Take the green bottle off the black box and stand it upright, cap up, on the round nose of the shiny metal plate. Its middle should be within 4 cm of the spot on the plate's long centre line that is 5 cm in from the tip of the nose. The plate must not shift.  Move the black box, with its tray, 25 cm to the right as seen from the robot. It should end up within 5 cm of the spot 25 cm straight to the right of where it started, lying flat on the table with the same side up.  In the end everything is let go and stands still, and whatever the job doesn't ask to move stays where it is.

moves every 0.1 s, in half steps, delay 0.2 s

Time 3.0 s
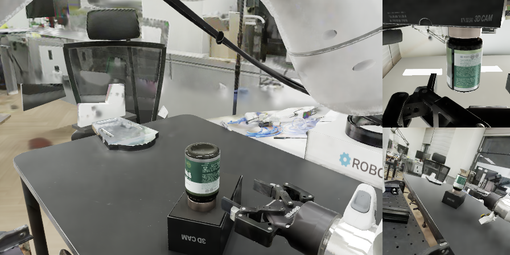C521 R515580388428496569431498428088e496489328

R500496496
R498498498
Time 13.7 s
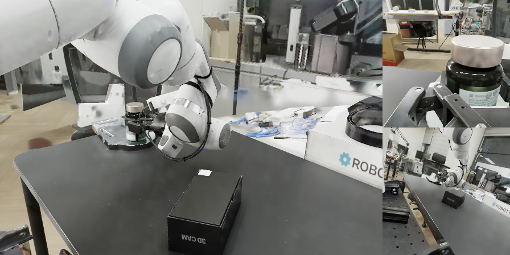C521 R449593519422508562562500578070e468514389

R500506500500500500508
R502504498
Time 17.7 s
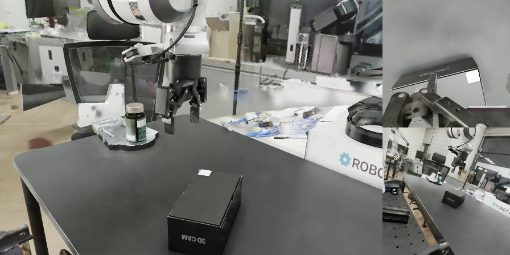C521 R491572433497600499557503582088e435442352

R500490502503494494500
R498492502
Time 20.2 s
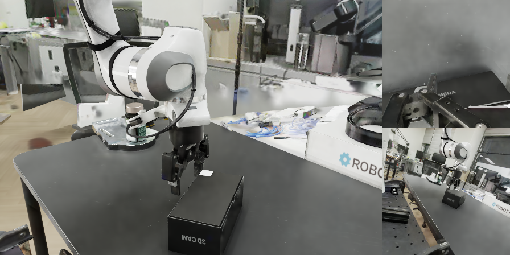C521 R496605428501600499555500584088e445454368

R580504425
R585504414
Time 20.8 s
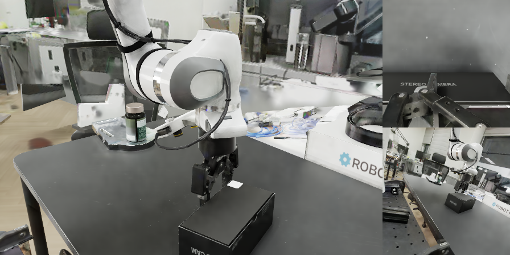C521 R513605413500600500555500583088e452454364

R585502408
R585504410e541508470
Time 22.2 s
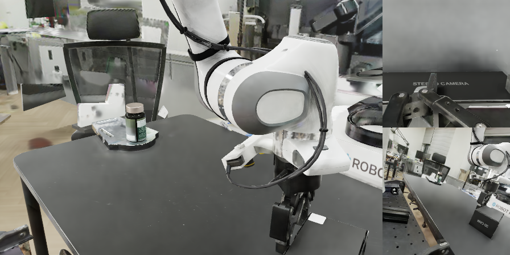C521 R540605382501600500556499583088e465456353

R508504499
R506502497
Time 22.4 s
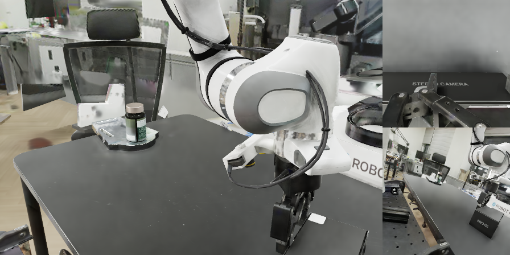C521 R540605383500600500555500584088e465456354

R504500496
R502500496
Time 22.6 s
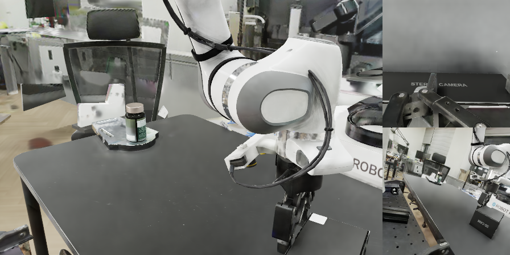C521 R541605383500600500554500584088e465457354

hold
hold
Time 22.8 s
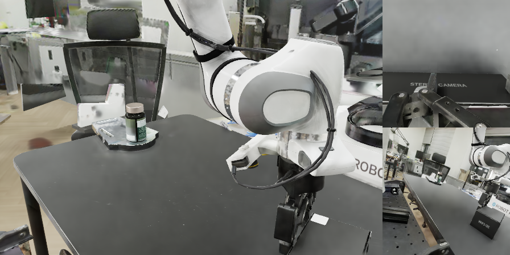C521 R542605382500600499554501584088e466457354

hold
hold
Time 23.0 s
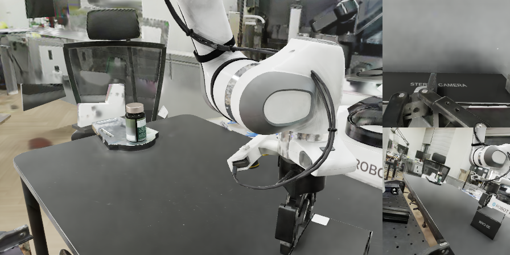C521 R542605382500600499554501584088e466457354

hold
hold
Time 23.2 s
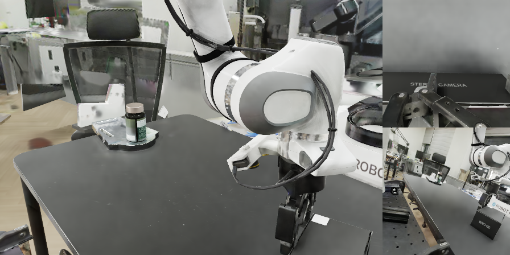C521 R542605382500600499554501584088e466457354

hold
hold
hold
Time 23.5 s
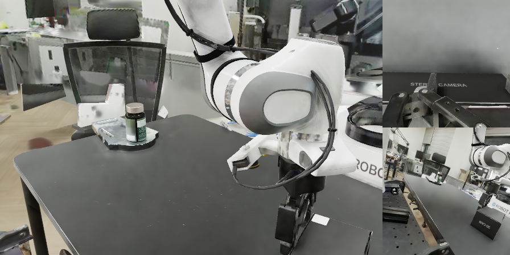C521 R542605382500600499554501584088e466457354

R485478515
R471458527
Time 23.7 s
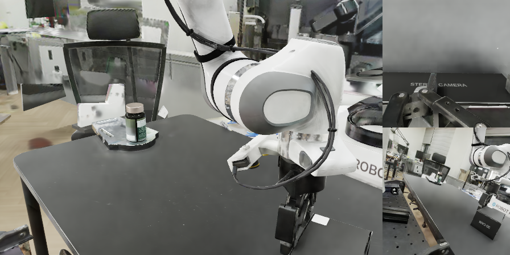C521 R542605382500600499554501584088e465457354

R465408533
R461362532
R466334519
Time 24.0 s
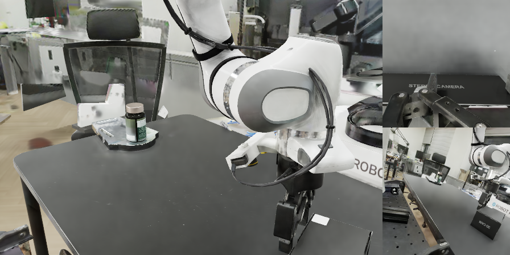C521 R541603385500600499553501585088e463455354

R470324503
R473356487
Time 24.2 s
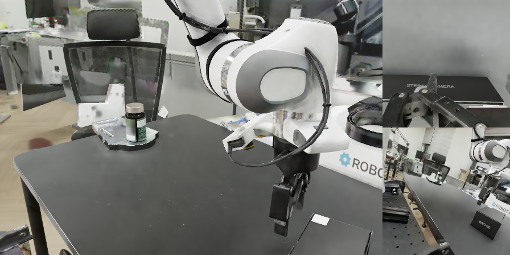C521 R539593389499600500553500585088e458451352

R476390480
R480440480
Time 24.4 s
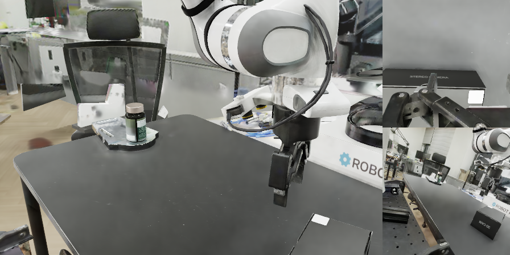C521 R539580390499600501553499585088e453447348

R484474482496504498500
R487494485494504497500
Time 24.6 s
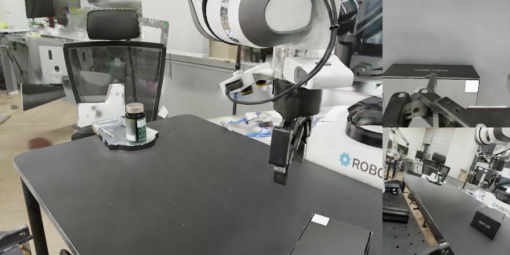C521 R538573390499600502553499585088e449444344

R489500485494504497500
R491498487494504497500
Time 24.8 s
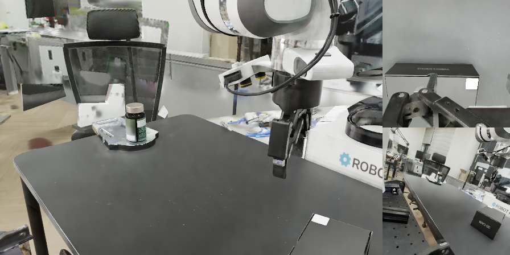C521 R537573389499600502553499585088e448443344

R495496487494504497500
R495496489
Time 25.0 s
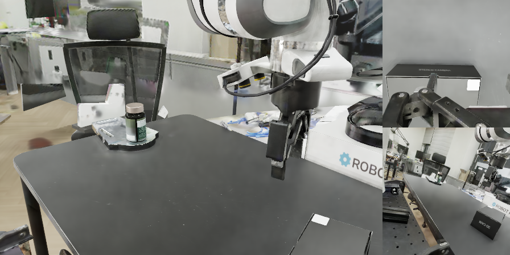C521 R537573389499600501553500585088e448443343

R497494494
R496494498
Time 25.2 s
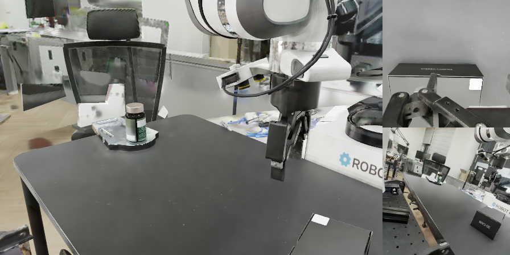C521 R537573388499600500554501584088e448443343

R498494500
hold
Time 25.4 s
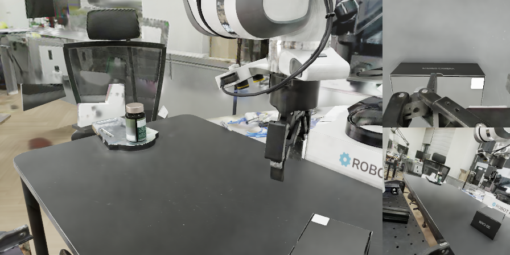C521 R536573388500600499555501584088e447443343

hold
hold
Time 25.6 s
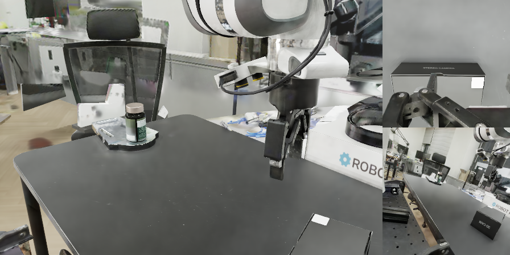C521 R536572388500600499555500584088e447443343

hold
hold
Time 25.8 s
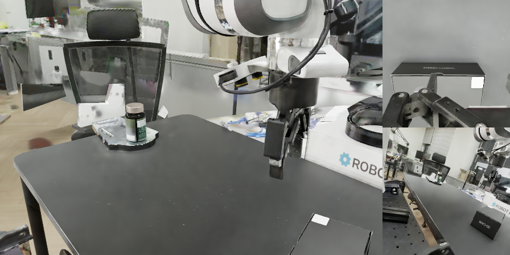C521 R536572388500600500555500584088e447442342

hold
hold
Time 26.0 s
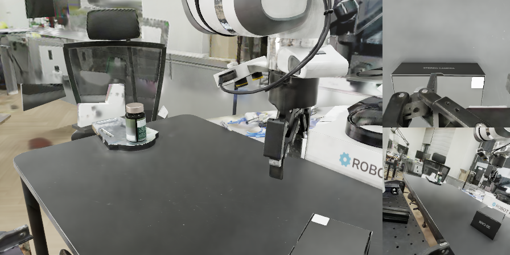C521 R536572388500600500555500584088e447442342

hold
hold
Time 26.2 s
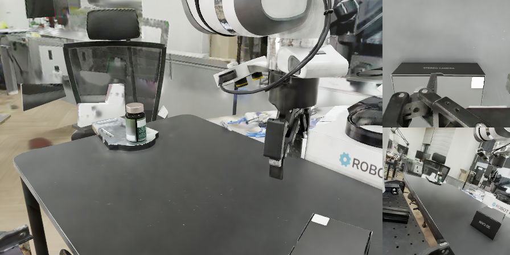C521 R536572388500600500555500584088e447442342

hold
hold
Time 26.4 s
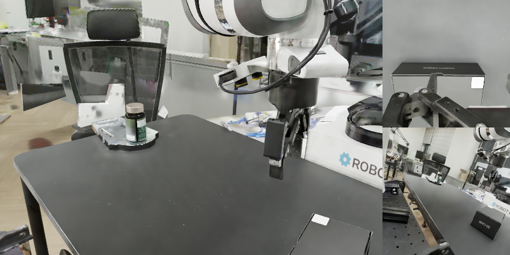C521 R536572388500600500555500584088e447442342

hold
hold
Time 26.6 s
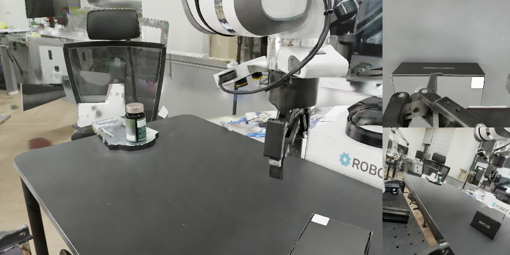C521 R536572388500600500555500584088e447442342

hold
hold
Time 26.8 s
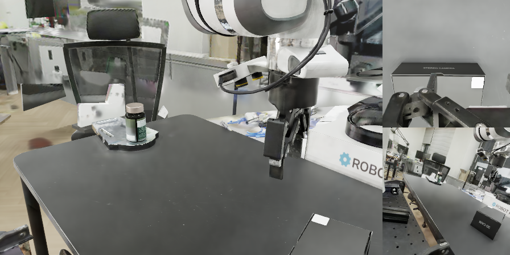C521 R536572388500600500555500584088e447442342

done
